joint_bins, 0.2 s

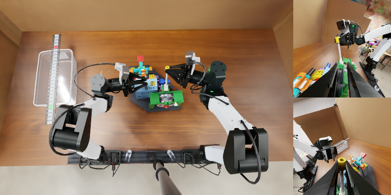R joints 2 85 44 35 -67 19, 350 -75 263, 33 94 -5, 85 -32 -42, 17. L joints -8 100 37 74 75 -27, 315 31 229, 9 -99 6, -95 -7 30, 23. Camera 29 18 894, 30 0 -95, -1 -100 -1

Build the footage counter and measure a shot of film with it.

128 128 129 124 128 125 6 128 128 128 128 128 128 62
